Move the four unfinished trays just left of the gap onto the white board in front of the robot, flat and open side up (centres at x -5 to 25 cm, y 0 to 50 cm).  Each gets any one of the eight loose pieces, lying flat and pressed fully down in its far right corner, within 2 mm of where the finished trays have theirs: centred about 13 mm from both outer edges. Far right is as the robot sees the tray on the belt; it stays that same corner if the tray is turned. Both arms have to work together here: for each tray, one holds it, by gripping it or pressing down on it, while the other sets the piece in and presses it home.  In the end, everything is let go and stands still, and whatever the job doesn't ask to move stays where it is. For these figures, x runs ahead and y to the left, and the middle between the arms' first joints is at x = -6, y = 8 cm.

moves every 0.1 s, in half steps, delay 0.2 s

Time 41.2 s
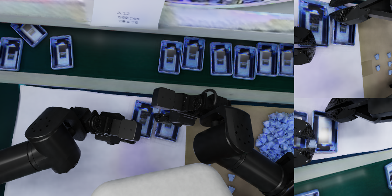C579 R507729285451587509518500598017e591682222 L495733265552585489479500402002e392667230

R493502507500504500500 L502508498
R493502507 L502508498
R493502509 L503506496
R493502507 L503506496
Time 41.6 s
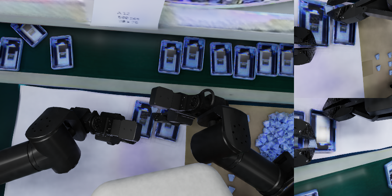C579 R506729285451586510520500598017e589682223 L495733265552585489479500402002e392667230

R497500506e485508496 L501506496
R499500504e487506494 L502504498
hold
hold
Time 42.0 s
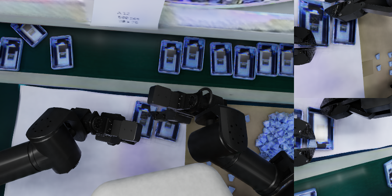C579 R505729286451587510520500598017e588683223 L495734265552585489479500402002e392668230

hold
hold
hold
hold
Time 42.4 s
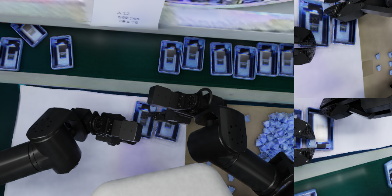C579 R505729286451587510520500598017e587683222 L495734265552585489479500402002e392668230

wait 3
R500504502
R499508506
R501510506
R501506504
R500506500
R498508500
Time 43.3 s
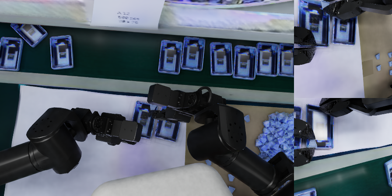C579 R505731287451587511520500598017e587684222 L495734265552585489479500402002e392668230

R500506498
hold
hold
hold
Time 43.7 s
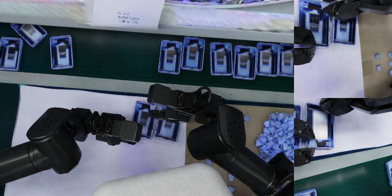C579 R505732288451587511521500598017e587684222 L495734265552585489479500402002e392668230

R500500500500500500514
R500500500500500500507
hold
hold
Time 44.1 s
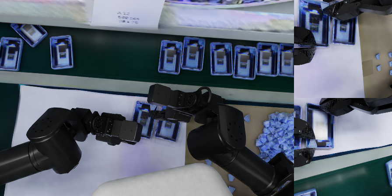C579 R505732288451587510521500598022e587684222 L495734265552585489479500402002e392668230

hold
hold
R500496498
R501492496
R500492498
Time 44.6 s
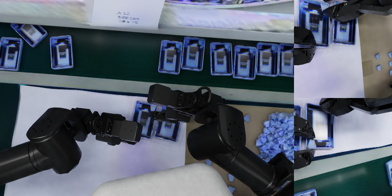C579 R505732288451587510521500598025e587684222 L495734265552585489479500402002e392668230

hold
hold
hold
hold
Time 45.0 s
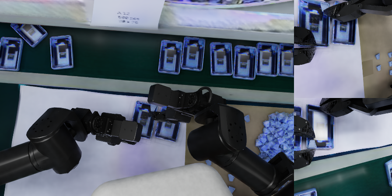C579 R505731287451587510521500598025e587684222 L495734265552585489479500402002e392668230

R500500500500500500475
R500500500500500500475
R500500500500500500483
hold
hold
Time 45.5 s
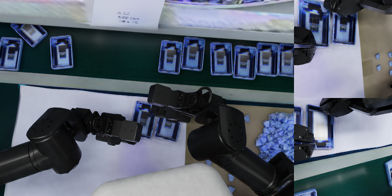C579 R505731287451587510521500598000e587684222 L495734265552585489479500402002e392668230

hold
R500504498
R500508498
R500508500
R500510500
R500512500
R500512500
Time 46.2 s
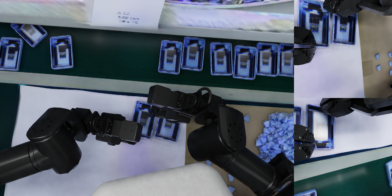C579 R505731287451587511520500598000e587684221 L495734265552585489479500402002e392668230

R500510500
R500508500
R500510500
R500508500
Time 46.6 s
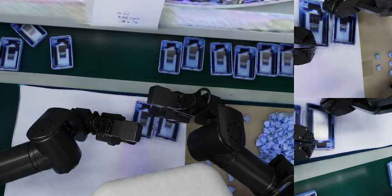C579 R505733287451587511520500598000e587684221 L495734265552585489479500402002e392668230

R500508500
R500508500
R500508498
R502510498
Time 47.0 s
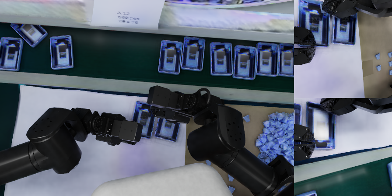C579 R505734287451586511520499598000e587684220 L495734265552585489479500402002e392668230

R500500500
hold
hold
hold
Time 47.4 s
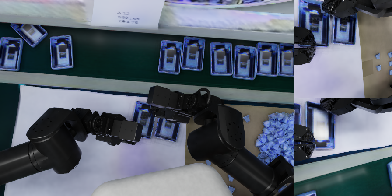C579 R505734287451586511521500598000e586684220 L495734265552585489479500402002e392668230

hold
L500502500500500500514
L500502500500500500510
L500500500500500500508
hold
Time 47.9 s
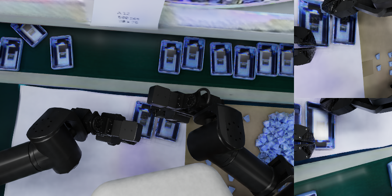C579 R505734287451586511521500598000e586684220 L495734265552585489479500402006e393668230

hold
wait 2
R500480500 L500478500
R500458500 L500456500
R516446482504496501529 L479448521502498500500
